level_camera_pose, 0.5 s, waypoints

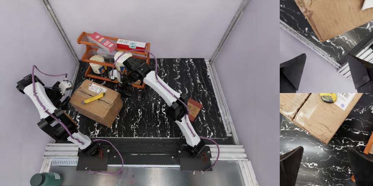R -133 763 475, -75 65 -13, -16 0 99, 89. L -465 762 401, 31 90 30, 62 5 -79, 88. Camera 975, -2 86 51, 100 2 0
R467691369425565487484500599089 L384691350531590530562505421088

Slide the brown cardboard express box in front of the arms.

R464698368425565488485500599089 L386698351530590530562505422089
